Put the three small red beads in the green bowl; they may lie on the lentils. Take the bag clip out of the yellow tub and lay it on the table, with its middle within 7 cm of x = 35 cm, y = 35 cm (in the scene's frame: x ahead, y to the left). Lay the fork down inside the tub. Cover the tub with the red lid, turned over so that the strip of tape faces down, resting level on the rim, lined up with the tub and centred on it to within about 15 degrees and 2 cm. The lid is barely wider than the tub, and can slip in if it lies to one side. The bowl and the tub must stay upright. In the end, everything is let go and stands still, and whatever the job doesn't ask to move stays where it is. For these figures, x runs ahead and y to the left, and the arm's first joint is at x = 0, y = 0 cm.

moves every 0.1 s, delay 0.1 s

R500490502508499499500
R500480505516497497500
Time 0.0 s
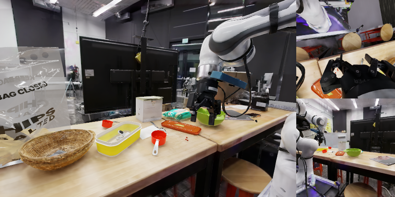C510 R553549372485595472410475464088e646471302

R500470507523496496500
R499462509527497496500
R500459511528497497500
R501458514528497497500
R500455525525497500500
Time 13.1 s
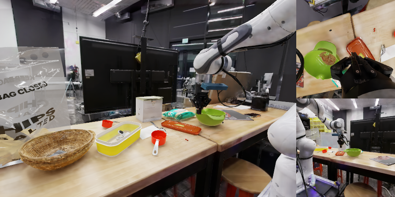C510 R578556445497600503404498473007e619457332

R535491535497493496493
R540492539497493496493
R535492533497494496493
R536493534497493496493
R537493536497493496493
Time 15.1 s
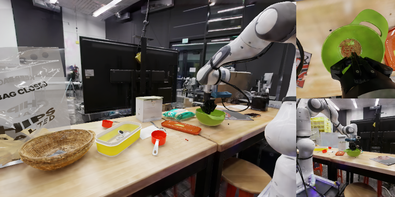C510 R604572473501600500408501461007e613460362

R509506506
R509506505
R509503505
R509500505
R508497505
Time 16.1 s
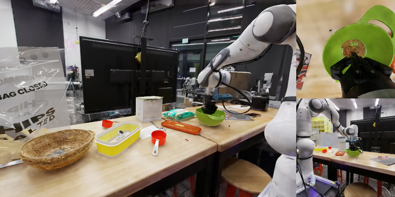C510 R606576474500600501409500459012e612461364

hold
hold
hold
hold
hold
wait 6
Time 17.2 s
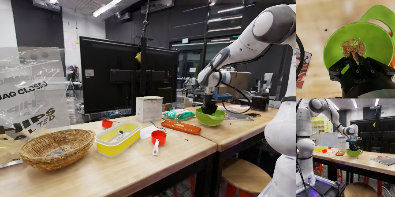C510 R606575475500600501409500459020e613461363

hold
R499479500
R499457499
R494442494
R491435487
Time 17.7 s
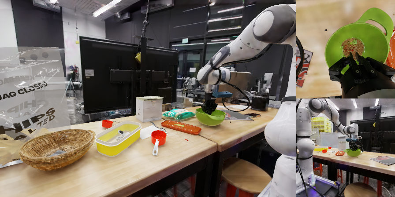C510 R606570475500600499409500459020e613460362

R484448474
R479464465
R481480464
R480492460501500497500
R480498457501500497500
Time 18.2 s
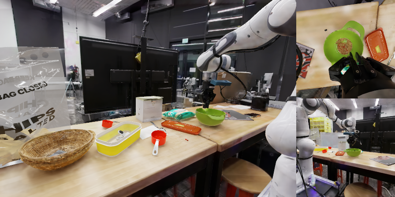C510 R597553469497600499409497459020e615458352

R480500456502500497500
R479500454502500497500
R479500454503501497500
R480499454503501497500
R480502455503501497500
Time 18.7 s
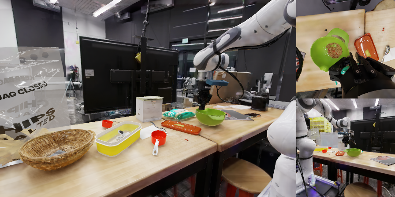C510 R585553456498600498409497459020e616457343

R480504455503500497500
R481506458503500498500
R481511459504501498505
R481515460504501499505
R480518462504501499500
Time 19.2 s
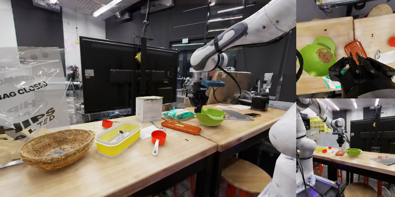C510 R574555441500600497409498458023e618457335

R479520464505501500500
R477522464505501501500
R477522465505502501500
R477523465505502501500
R478522466504502501500
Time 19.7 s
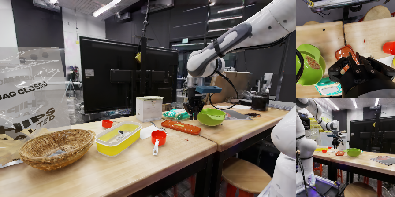C510 R563562428501600497409500458025e619457330

R480520468504501502500
R486516476504501502500
R490514481505501502500
R492513485505502502500
R493513486504502502500
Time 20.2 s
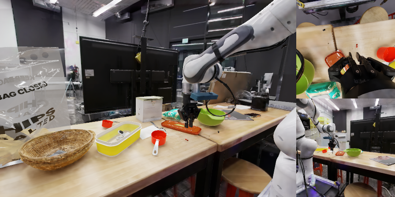C510 R555568418501600497409500457025e619457328

R494512487504502501500
R496510489504501501500
R496509491504501501500
R497509493504501502500
R497509493504502502500
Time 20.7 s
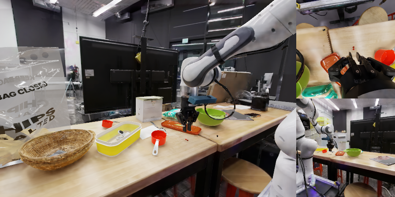C510 R552571414502600497409500458025e619457328

R497509493504502502500
R498508494504501501500
R499506496504501501500
R500505498504501501500
R501504500504501502500
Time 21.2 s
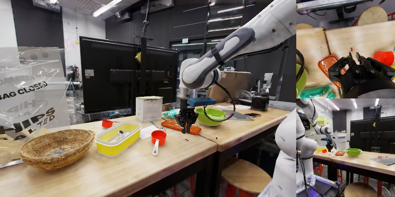C510 R551573412501600498409500458025e619457328

R502504500504501502500
R502504500503501502500
R503503499503501501500
R502501498
R502499498
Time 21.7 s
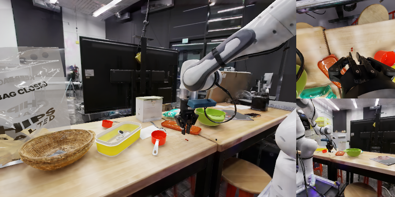C510 R551574413500600500409500458025e619457327

R501498499
R501498500
hold
hold
hold
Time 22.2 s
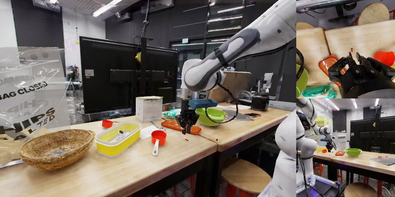C510 R551574412500600501409500459025e620458325

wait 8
R500507501499498499495
R500511502499497500495
R500514502500496500500
R500514503500495500500
R501513503500495500500
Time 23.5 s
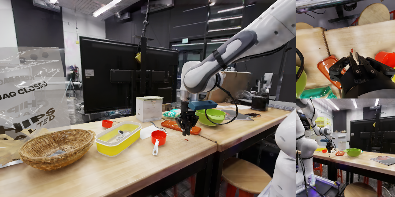C510 R551576412500600500409500458020e619457327

R500512502501496500500
R500511503501497501500
R500508502501497501500
R500506502501497500500
R500504502501497500500
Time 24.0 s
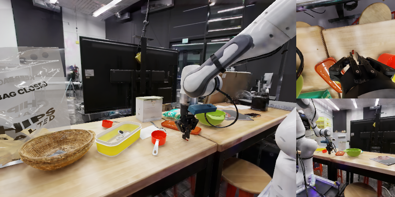C510 R551580412500600500409500458020e617457329

R500503502501497501500
R500503502501497501500
R500503502501497501500
R500502502501497500500
R500502502501497500500
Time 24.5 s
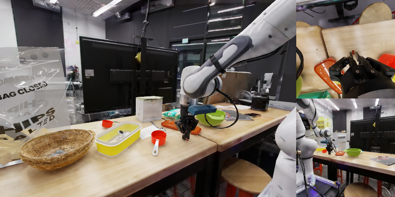C510 R551581412500600500409500458020e617457330

R500501502501497500500
R500501502501497501500
R500501502501497500500
hold
hold
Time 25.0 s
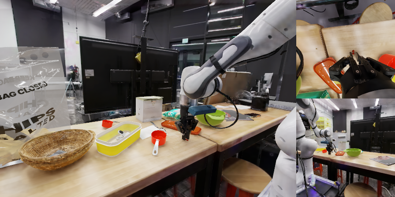C510 R551581412500600500410500456020e617457330

R501500500500499500480
R500500500500500500480
R500500500500500500483
R500499500500500500493
R500499500500500500493
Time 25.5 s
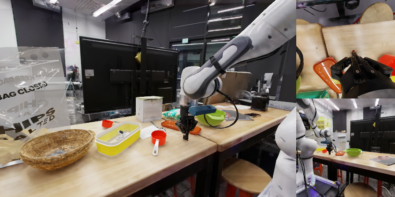C510 R551581413500600501411501455007e617457330

R501500500500500500493
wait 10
R504485505
R509470510
R520458521500501500493
R530450529
R535454533
R536461533499502499493
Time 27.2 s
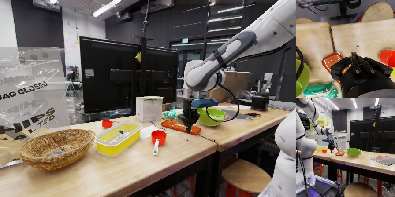C510 R556572419499600502411500455007e620457328

R533468531
R532472529
R531473529497501499493
R531473530497501499493
R531474532497501499493
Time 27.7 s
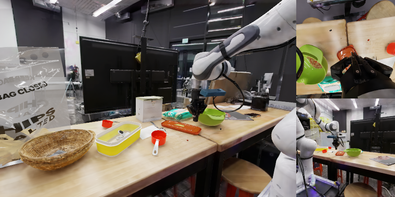C510 R569562431499600503410500457007e622458327

R531476533497501498493
R530479533497501498493
R530484535497501498493
R531488536497501498493
R531491537496501498493
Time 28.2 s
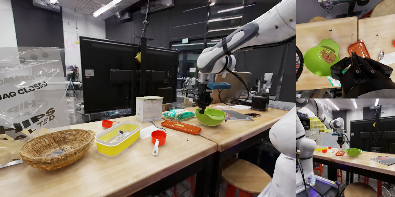C510 R582555443498600504409500459007e622457330

R532494537496501498493
R532495538496501498493
R532496538496501498493
R532498538496501498493
R532500539496500498493
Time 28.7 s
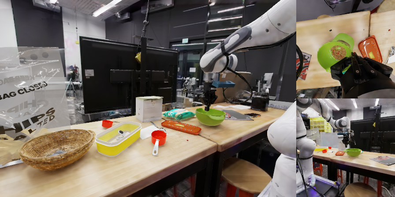C510 R594554456499600504408500460007e620457338

R530501537496500498493
R527510534497500499493
R524519532497501499493
R518521527
R511526524
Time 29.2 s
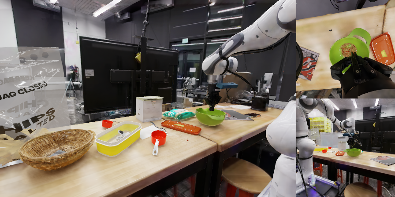C510 R607558467501600502408502461007e617457349

R504527520
R500526516
R498523513
R498517511499501503493
R497513508500501503493
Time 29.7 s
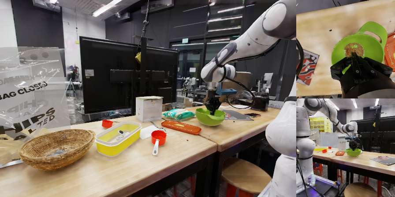C510 R611568471503600501408503461007e615459357

R497511507500501503493
R496510506500501503493
R495510505500501503493
R495510504500501503493
R495511504500500504493
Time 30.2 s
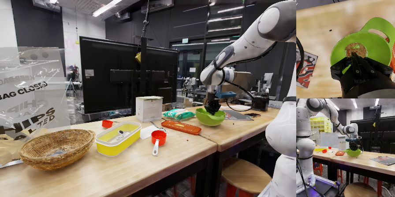C510 R611572472503600501408503461007e614460360

R496510503500500504493
R496507503500501503493
R496504503500501503493
R495501503500501503493
R495500503500501503493
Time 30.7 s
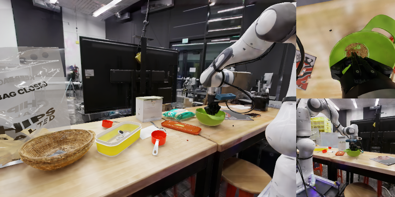C510 R611575472503600500408503461007e614460362

R495500503500501503514
R495500503500501503513
R496500503500501503513
R497500503
R498500502
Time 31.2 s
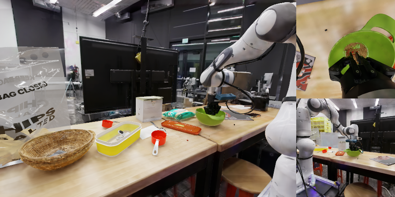C510 R611575472500600500408501462020e614460362

R498500502
R498500502
R499500502
hold
hold
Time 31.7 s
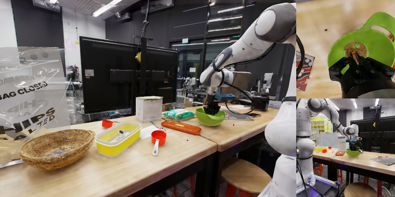C510 R610575473500600501408500461020e613460362

hold
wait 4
R499477498
R499455498
R494441489
R489434480
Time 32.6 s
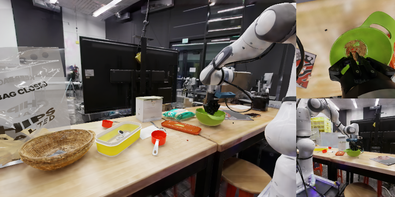C510 R609570475499600501408500461020e614460361

R482448467
R477465459
R478480457499501497500
R477492453499502496500
R477498451499502496500
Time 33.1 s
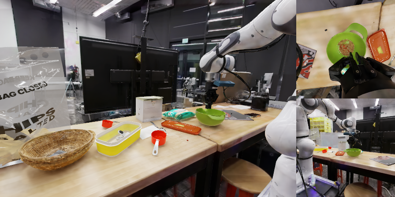C510 R600554468497600501408498460020e616457350

R476500449499502496500
R476499448500502497500
R476498448500502497500
R478498448500502497500
R478500448500502497505
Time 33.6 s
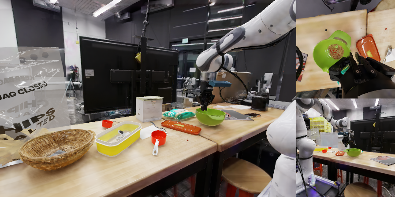C510 R588554455498600500408498460020e618457340

R478502448500502497505
R478503450500502497500
R478507451501502498500
R478511452501503498500
R479514454501503499500
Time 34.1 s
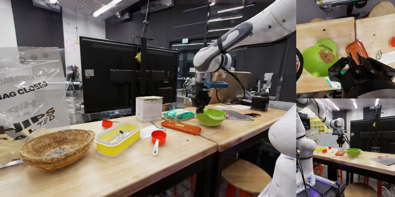C510 R576555440499600500409499459025e620457331

R478518456501503499500
R476521458502503500500
R476522459502503500500
R476523459502503501500
R477523460502503501500
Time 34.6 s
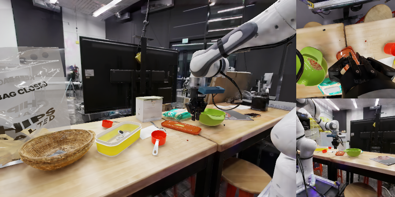C510 R566562427501600499409500459025e621458326

R479521463502503501500
R485516471502503501500
R489514475502503501500
R491512479502503501500
R492511480502503501500
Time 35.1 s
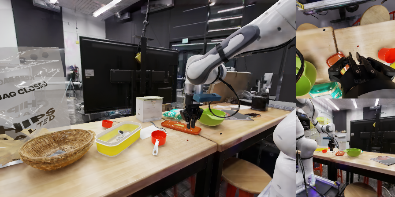C510 R558569417501600499409500459025e621458325

R493510482502503500500
R495509483502502500500
R496508485502502500500
R497508487502503501500
R497508487501503501500
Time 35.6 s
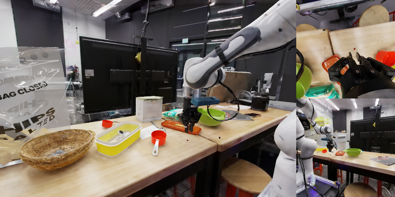C510 R554572413501600499409501459025e621458324

R497508487501503501500
R497507488
R498505490
R500504492
R501503494
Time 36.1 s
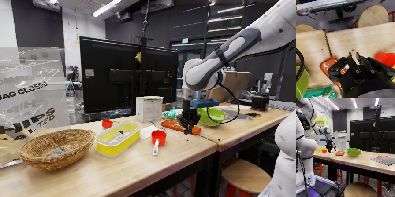C510 R553574411500600499409500460025e621458324

R501503494
R501503494
R501502494
R502500496
R502498498
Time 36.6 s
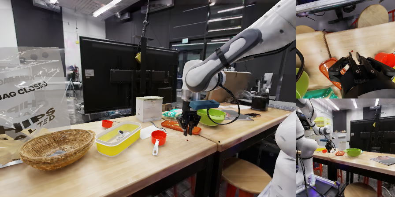C510 R553575410500600500408500461025e621458324

R502498500
R502498501
hold
hold
hold
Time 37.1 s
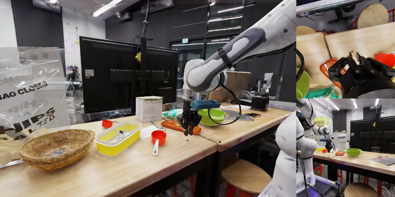C510 R553574409500600501408500462025e622458323

hold
hold
R500507501500497499495
R501512501500496499495
R501516502500495499500
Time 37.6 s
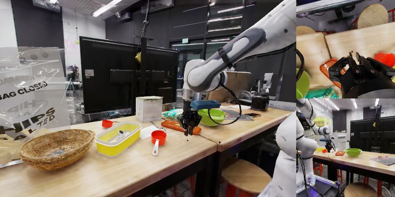C510 R553574409499600501408500462022e622458323

R501516503500495499500
R500515504500495499500
R500514504500496499500
R500514504500496499500
R500512504500497499500
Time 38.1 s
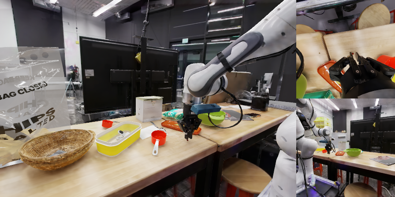C510 R553579409499600501408500460020e621458324

R500509504500497499500
R500507504500497499500
R500506504500497499500
R500506504500497499500
R500506504
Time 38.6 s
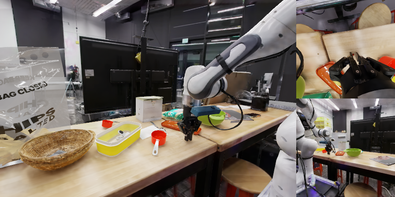C510 R553581409499600501408500460020e620458326

R500505504
R500505504
R500504504
R500504504
R500503503
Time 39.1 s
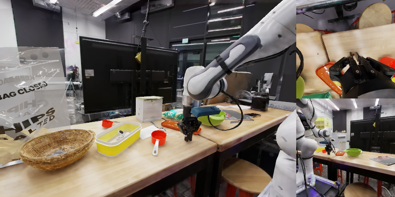C510 R553581409500600501409500459020e620458326

R499502503
R499500503
R499500502
R499500502500500500480
R500500502500500500480
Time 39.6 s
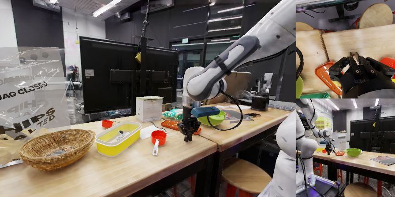C510 R553582409500600501410501457018e619457327

R500501501499500500483
R500500501499500500493
R501500501499501500493
R501500500500501500493
hold
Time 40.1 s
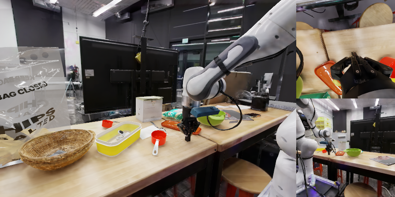C510 R553582410500600501410500457007e619457328

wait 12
R500500498
R500500498
R504486503500502500493
R508471508500504500493
R518459520500509500493
R525450532500513500493
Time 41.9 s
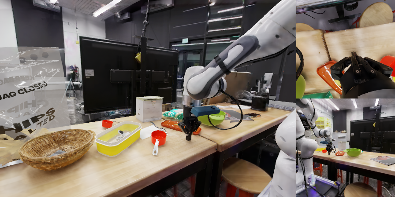C510 R555580411500600501408501460007e619458327

R530453537500514500493
R531460539500514500493
R530467537499513499493
R529471536499513499493
R528472536499514499493
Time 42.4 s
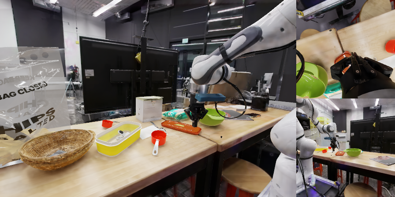C510 R566567423499600502403500477007e621458323

R527473537499514499493
R528474538498514499493
R528476539498513498493
R528478540498513498493
R528482542498514498493
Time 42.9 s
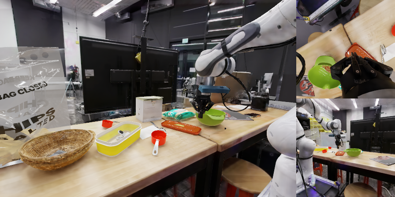C510 R577559435499600503400499495007e620458325

R529486543498515498493
R530489542497514498493
R531492543497514499493
R531494544497515499493
R532496544497515498493
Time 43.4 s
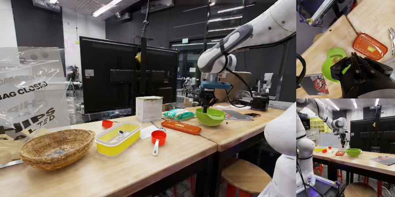C510 R589555448499600503401498515007e618457332

R532498545498515498493
R532499545498515498493
R530500543498514498493
R528510541498513498493
R525520538498511498493
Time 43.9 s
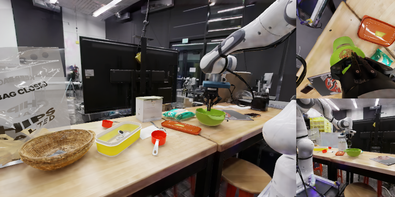C510 R601556461499600502406498534007e616457343

R519522532499509498493
R513527526500506499493
R507527520500503499493
R504525516
R503522513
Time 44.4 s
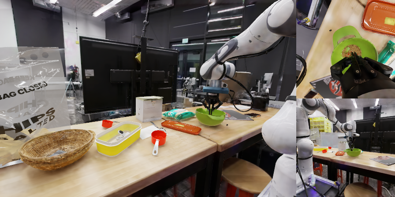C510 R607566467500600499409501542007e615458353

R502516511
R502513509
R502511508
R502510507
R501510507
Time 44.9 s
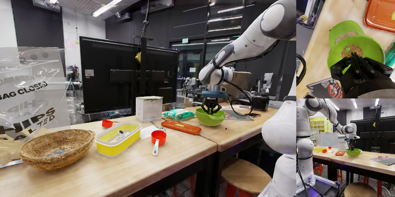C510 R607572468501600499409502542007e614459358

R501510507
R501510507
R501509507
R501506506
R501503506
